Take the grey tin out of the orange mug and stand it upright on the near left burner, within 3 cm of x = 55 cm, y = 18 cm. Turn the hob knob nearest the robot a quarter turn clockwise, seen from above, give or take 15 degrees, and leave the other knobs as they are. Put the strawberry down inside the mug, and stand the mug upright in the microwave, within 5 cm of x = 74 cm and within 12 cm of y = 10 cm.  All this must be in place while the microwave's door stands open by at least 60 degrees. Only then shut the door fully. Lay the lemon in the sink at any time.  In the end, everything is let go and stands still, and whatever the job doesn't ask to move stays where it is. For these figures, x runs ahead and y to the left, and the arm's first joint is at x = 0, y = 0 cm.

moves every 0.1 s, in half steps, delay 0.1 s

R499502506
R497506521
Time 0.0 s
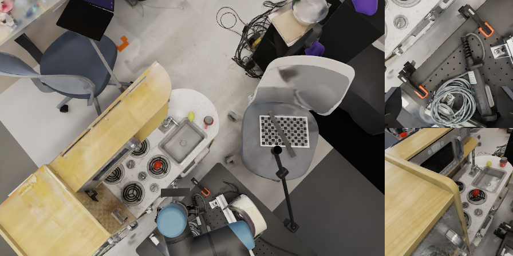C578 R486745225502600500600498503085

R492514544503500504500
R486526575505502505500
R483540605507502507500
R481554636511502509500
R483570664513504508500
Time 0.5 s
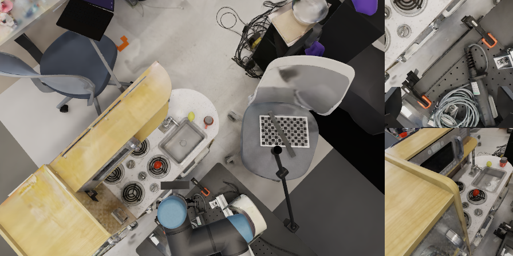C578 R484747233500600502600500503085

R488584688516504510500
R495602707516504512500
R503618720518504512500
R514636728520504511500
R514610674515502508500
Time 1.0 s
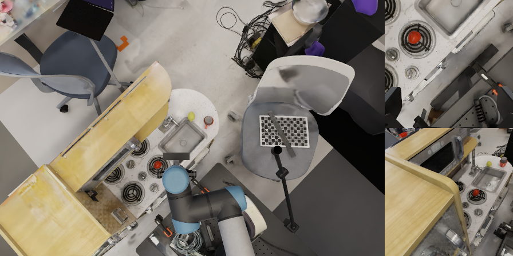C578 R482759261494599511600506501085

R527622676517502508500
R537634675517502508500
R551656687521504509500
R564676693523504509500
R555642646519504507500
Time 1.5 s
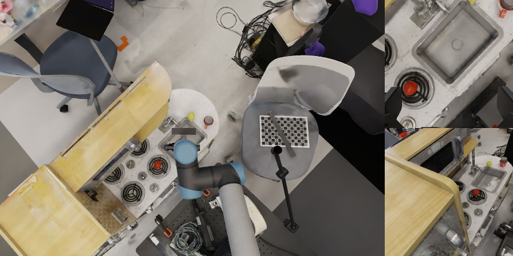C578 R486778290490597521599510500085

R564650636519502505500
R572656627519502505500
R584672623523502505500
R593684618525502505500
R597686603525504503500
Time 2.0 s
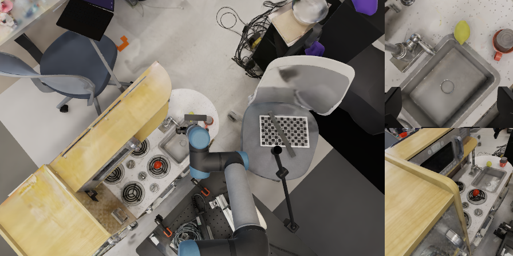C578 R496801313487594532599513500085

R599684585525504503500
R596674565522502501500
R590662548520502501500
R581646533518502499500
R572628520516502500500
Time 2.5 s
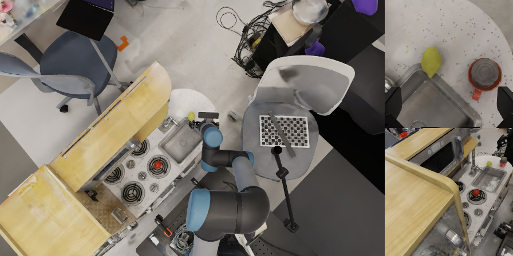C578 R511827326487589544599515501085

R562608509514502498500
R549586503512502498500
R536564499508500499500
R522542497
R514528496
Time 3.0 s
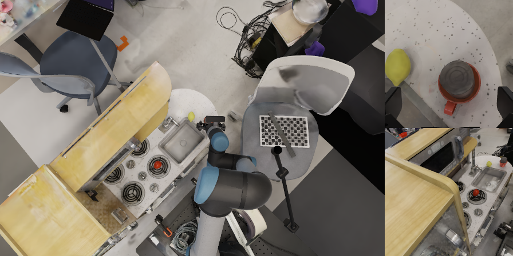C578 R519842329488585551599514501085

R505518495
R503512495
R501508496
R501506496
R501504496
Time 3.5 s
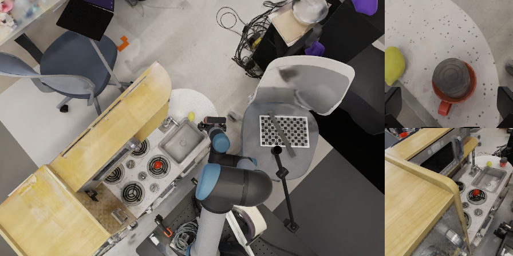C578 R520844329488585552599514501085

R499504496
R499502496
hold
hold
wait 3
R499508508500500500489
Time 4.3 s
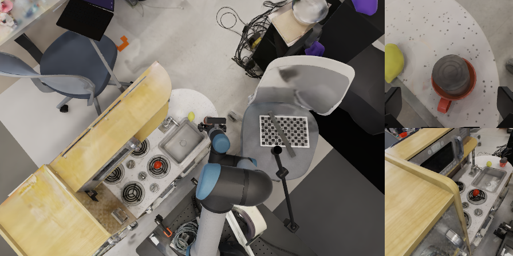C578 R520844328487585551599514501085

R498518516500500500489
R497528523500500500489
R496534527
R497532523500500500495
R495532525500500500488
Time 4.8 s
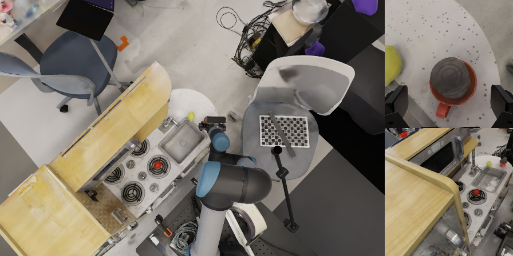C578 R520847330487585551599514501074

R495534525500500500488
R496536529500500500488
R496538529
R495532525500500500495
R497524519500500500460
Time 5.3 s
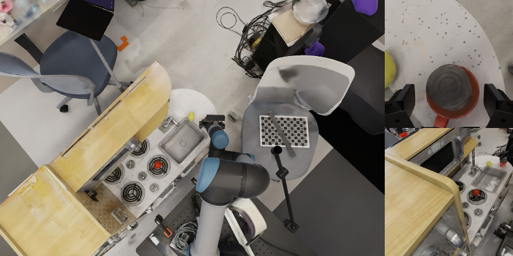C578 R520852334487585551599514501062

R498514512500500500460
R497508507500500500460
R499504504
R498502502500500500460
R498504502500500500460
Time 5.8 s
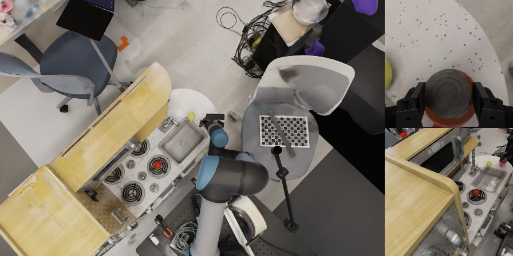C578 R520854336487585551599514501041

R498504500500500500460
R498502500500500500460
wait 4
R500490498
R500478498
R499468496
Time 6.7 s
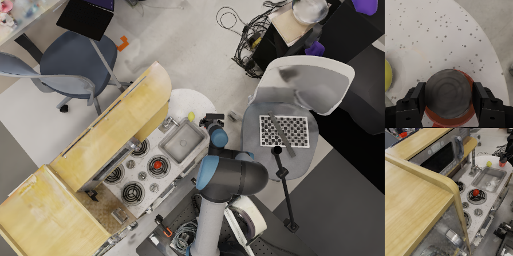C578 R520854336487585551599514501041

R499456494
R501448494
R501444494
R501442494
R503442492
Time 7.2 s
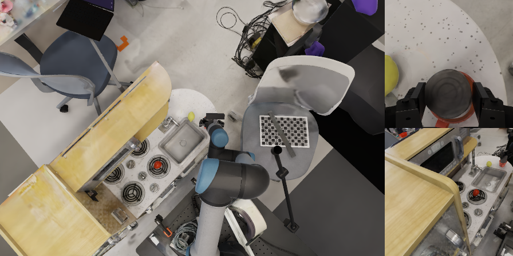C578 R519849335487585551599514501041

R503442492
R503442492
R505442493
R505442493
R505440493
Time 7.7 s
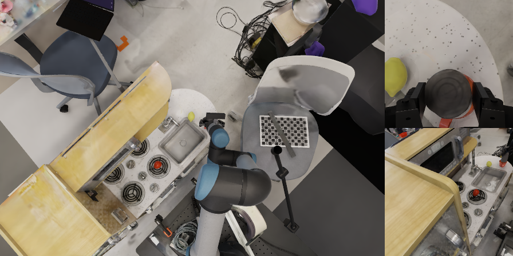C578 R519842333487585551599514501041

R505440493
R505440491
R505442491
R505442491
R505442491
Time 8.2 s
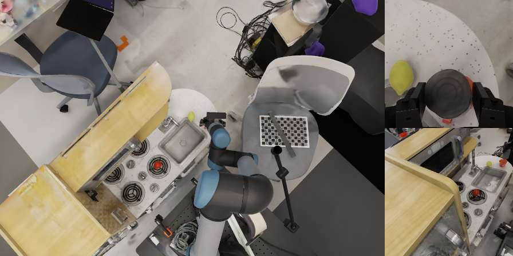C578 R520835332487585551599514501041

R505442491
R505440491
R505440491
R505440491
R505442491
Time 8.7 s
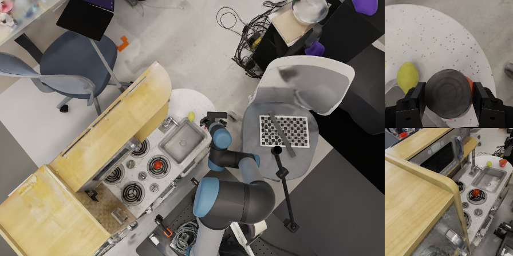C578 R520828330487585551599514501041

R503454493
R504466497
R504476499
R504484499
R504488499
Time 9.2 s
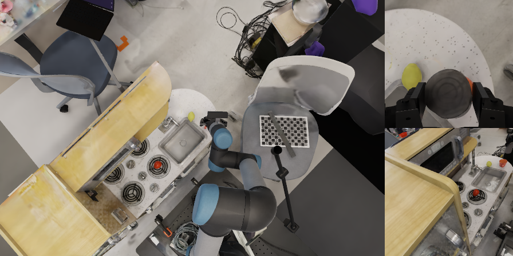C578 R520822330487585551599514501041

R504488499
R502490502
R502492502
R500496502
hold
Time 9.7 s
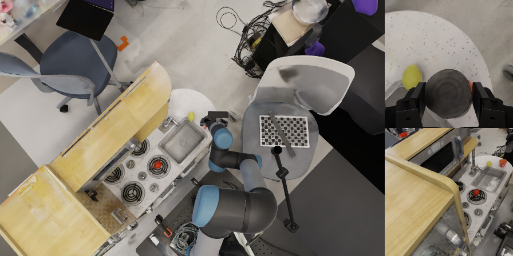C578 R520821330487585551599514501041

hold
R477508493500494498490
R412520474498476498490
R317540437498452498490
R215562385496422499490
R246558392498430498490
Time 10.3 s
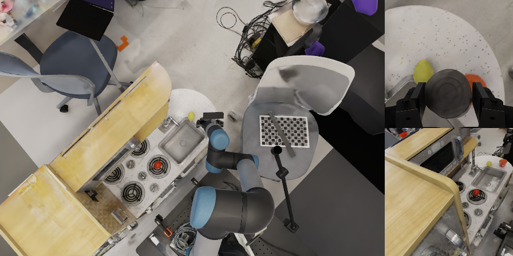C578 R511822327483585550599513510041

R308546412498446498490
R265556368498430498490
R321544392498446498490
R242562318498418498490
R297552349498434498490
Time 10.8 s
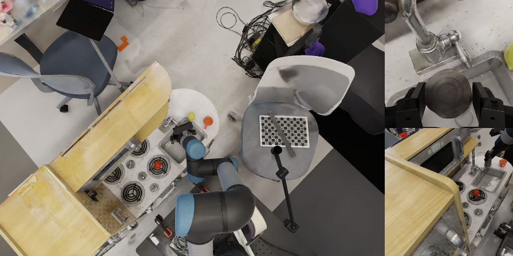C578 R476829311468586540589513543041

R244564274498410500490
R304552316498430500490
R357540357500448500490
R332546299500432502490
R375538342500446502490
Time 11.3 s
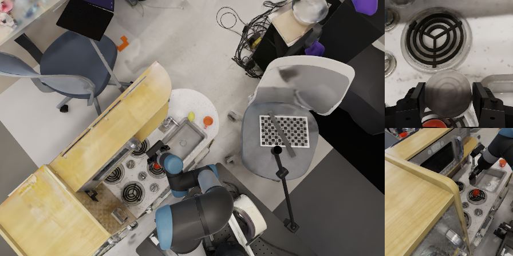C578 R444836285456586526567513573041

R340548268500424502490
R377538315500440502490
R369542272500430502490
R382542268500430502490
R411534315498446502490
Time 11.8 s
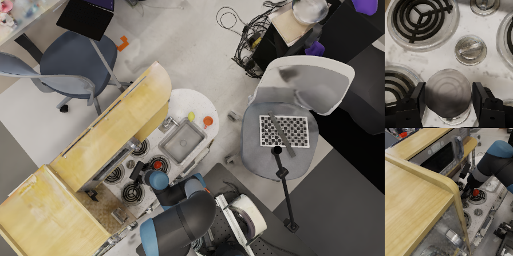C578 R423841256449585510540513591041

R434528346498456502490
R462520400498472500490
R479514438500484500490
R489510465500490500490
R495508480
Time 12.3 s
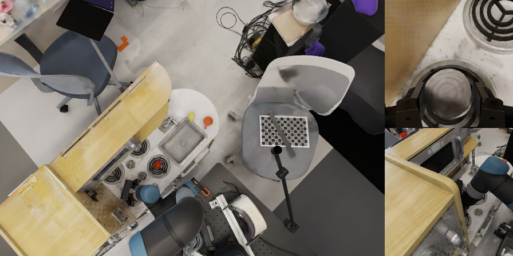C578 R414844235447585499519514597041

R498508488
R499508492
R499508494
R499506496
hold
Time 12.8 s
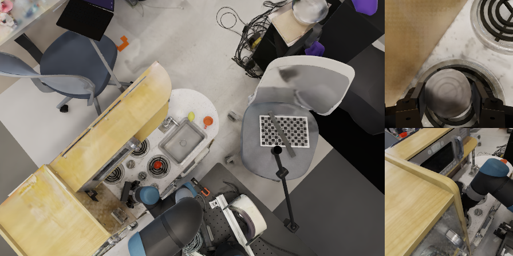C578 R413845233447585498517514598041

hold
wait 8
R500510502
R500520502
R500528502
R500534502
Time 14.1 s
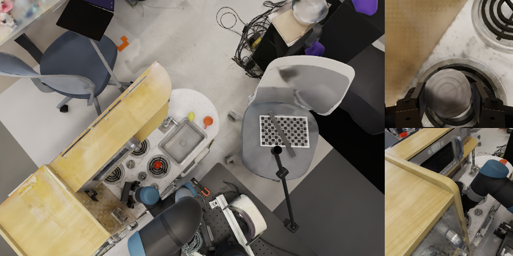C578 R413846233447585498517514598041

R500530500
R502522500500502500515
R502514500500502500515
R502508500500500500515
R502506500500500500515
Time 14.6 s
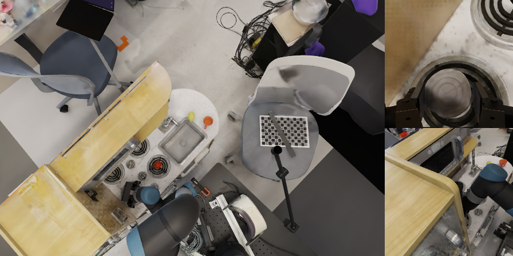C578 R413850233447585498518514597041

R502504500500500500515
R500504500
hold
hold
hold
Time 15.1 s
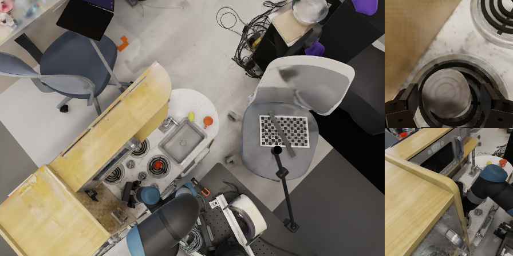C578 R413850233447585498518514597056

hold
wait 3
R504488499500500500514
R508476499500500500514
R512466500500500500514
R514458500500500500514
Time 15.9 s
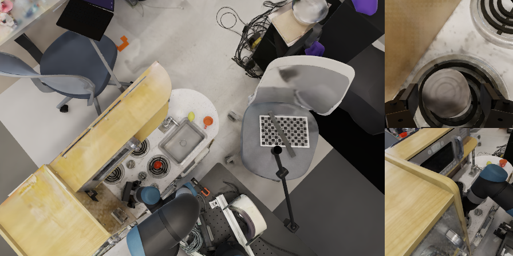C578 R413850233447585498518514597060

R516452500500500500506
R516450500
R514458500
R510470501
R508482499
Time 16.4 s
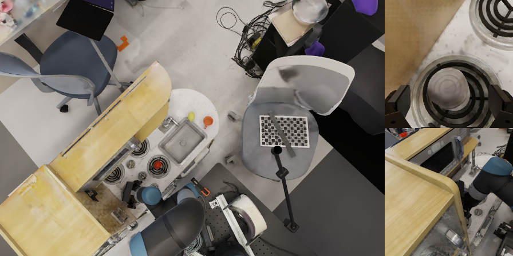C578 R415844233447585498518514597070

R504488499
R504492499
R502494500
R502496500
hold
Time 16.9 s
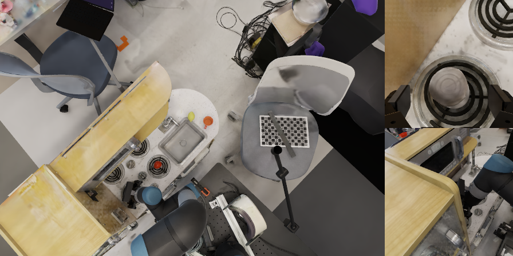C578 R416842233447585498518514597070

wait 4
R500502500500498498500
R502506502504494497500
R509510505507486493500
R513516508515478490500
R520522509520468485500
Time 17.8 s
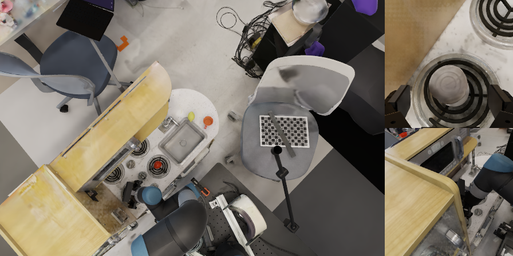C578 R417842233448585498516512598070

R526526512526458482500
R532530514529448478500
R538532515531440475500
R543534516532432471500
R549534515532426469500
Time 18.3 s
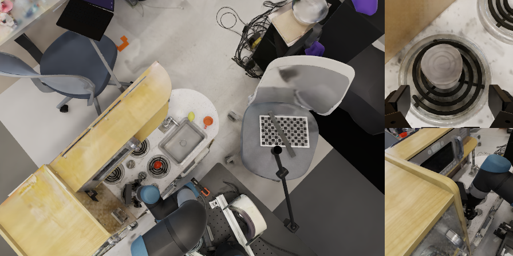C578 R421846235457590498494499600070

R551534515532420467500
R555532515530416468500
R557530514527414466500
R557528514524412466500
R557524514520412467500
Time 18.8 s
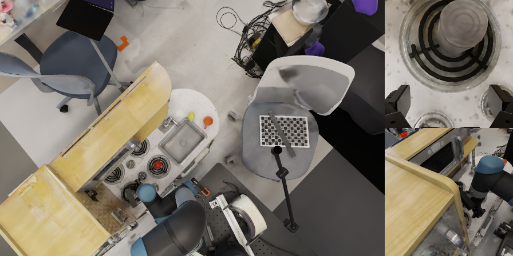C578 R429852237474597499453488588070

R556520512518414467500
R554516513514418470500
R550514511510424472500
R544510510507432475500
R538508509505442479500
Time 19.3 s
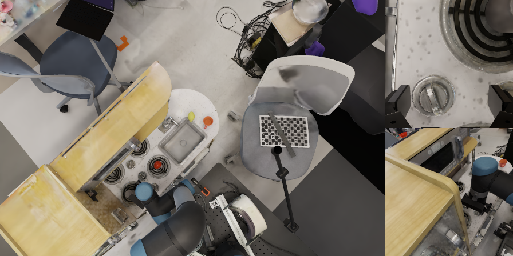C578 R438855239491600499419493558070

R529504506504452483500
R521502505502466488500
R511500505501478492500
R505500503501486496500
R500498502502494498500
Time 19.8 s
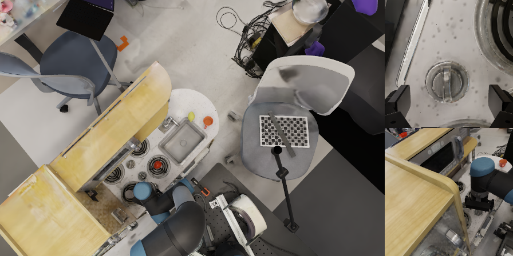C578 R443856239499600499408499538070

hold
hold
hold
hold
hold
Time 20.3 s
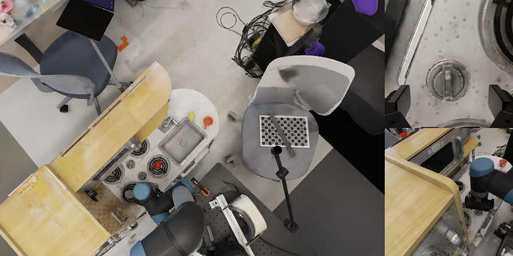C578 R443856240500600500407500536070

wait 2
R502512502500498500460
R504524501500498500460
R506536501500496500460
R510546501
R510540499498496498467
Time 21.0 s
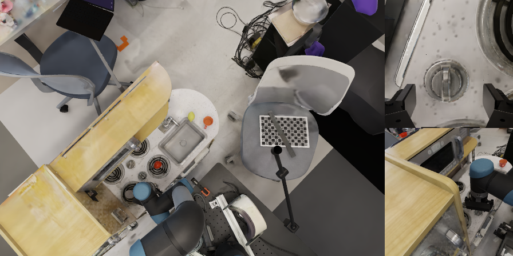C578 R442857240500600501406499535053

R508534499498498498474
R506526499498498498489
R506518499498502498483
R506514497498506500484
R506510497498534500490
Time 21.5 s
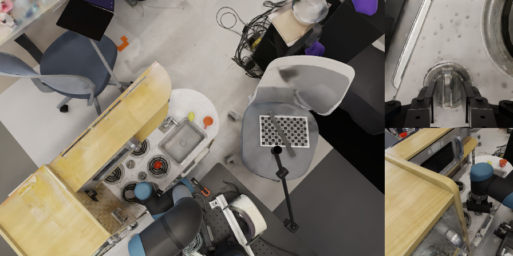C578 R443861240500600500406500534021

R506508497500562500493
R506508497498600500500
R506508497498632500500
R504508497498654500500
R503508495498666500500
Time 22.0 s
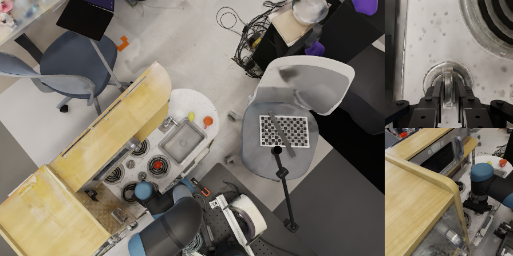C578 R443862240500600501425499566012

R503508495498670500500
R503506495498672500500
R503506495498660500500
R503506495498648498500
R503506495498620498500
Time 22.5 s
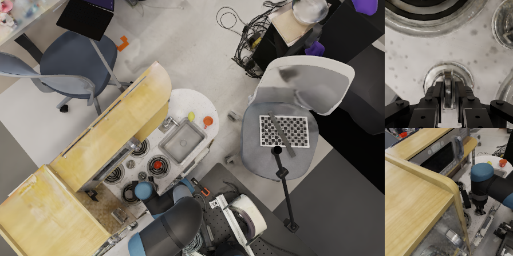C578 R443862240499600501502499600012

R503506495498596498500
R503502495498564498517
R503496495498538500517
R505484493501520504532
R507474493503510508532
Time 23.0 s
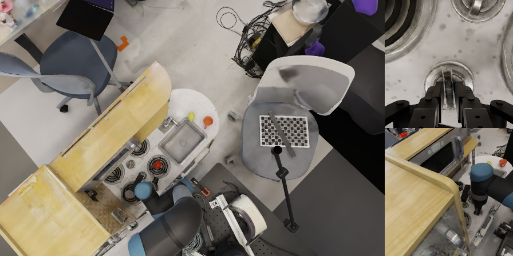C578 R443861240500600500547500588017

R509464491505504509523
R511458490506502513515
R511456490508500513507
R511454490508500515500
R511454492508500515500
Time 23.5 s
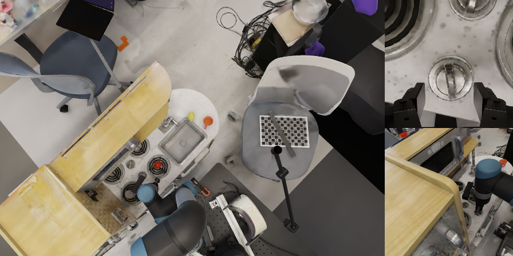C578 R444856239495600504549500587044

R509460493506500513500
R509460493506500513515
R509458493506500513515
R509456491506500513515
R509454491508500515515
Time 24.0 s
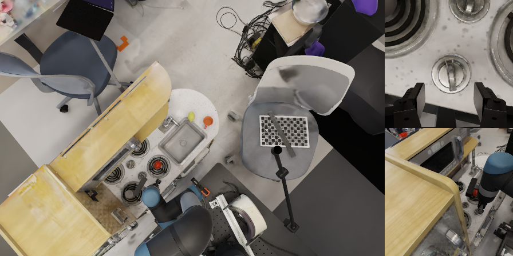C578 R445849238487599508549500587049

R511454490508500515507
R511454490508500515500
R511454490508500515500
R509460493506500513500
R507472493505500509500
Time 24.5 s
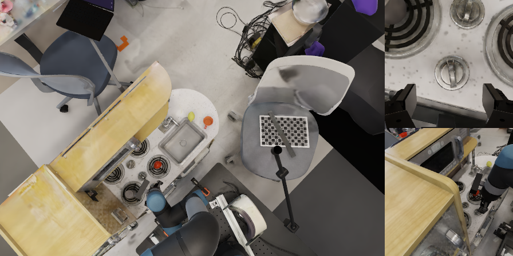C578 R446842237479597512549500587060

R505482495503500506500
R506492497
R504496497
R504500497
R504500497
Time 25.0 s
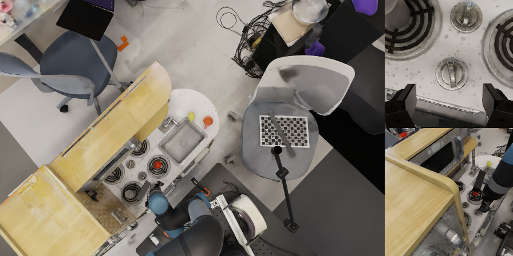C578 R446839237476596514549500587060

R504502497
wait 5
R494492513500502502500
R482464547503506504500
R469422593505512507500
R456366644507520509500
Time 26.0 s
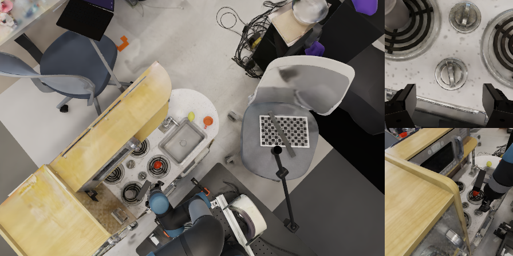C578 R446838238476596514550500587060

R451306681510526513500
R461332651508522511500
R468292658508524513500
R479262650510524513500
R486304617508520511500
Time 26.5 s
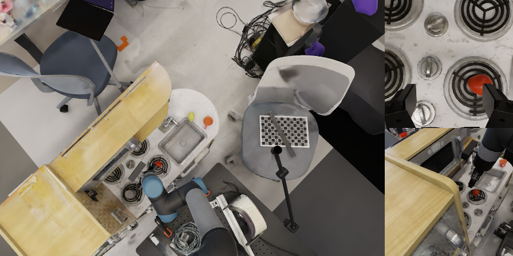C578 R440815261472594521559500581060

R495286610508520511500
R503296591507518509500
R506324570505516509500
R505370548505512505500
R504418528503508504500
